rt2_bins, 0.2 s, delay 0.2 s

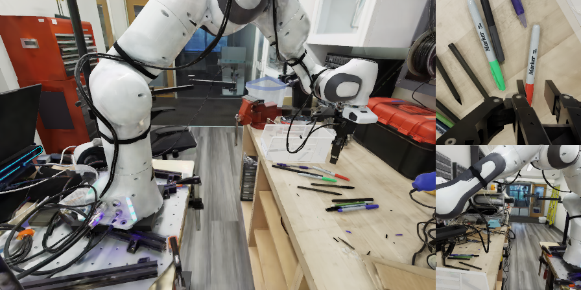R 673 186 74, 0 -1 -100, 62 78 -1, 28. Camera 209 -485 469, 3 89 -45, 100 -2 2

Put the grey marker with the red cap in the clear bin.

0 128 128 128 129 128 127 176
